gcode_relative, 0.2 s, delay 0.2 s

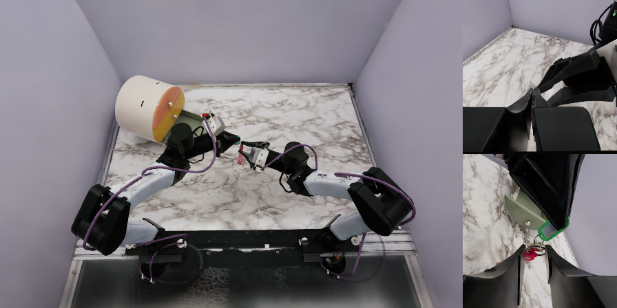R 288 -3 196, 39 92 -2, 69 -28 67, 30. L 294 23 249, 41 -91 -1, -91 -41 1, 2. Camera -173 44 954, 50 -1 -87, -2 -100 0

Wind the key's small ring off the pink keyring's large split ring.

T1 G91 G1 X-0.7 Y0.3 Z-0.2 A0.0 B0.0 C0.0 S19.4
T2 G91 G1 X1.0 Y0.4 Z0.9 A0.0 B-0.1 C0.1 S0.0
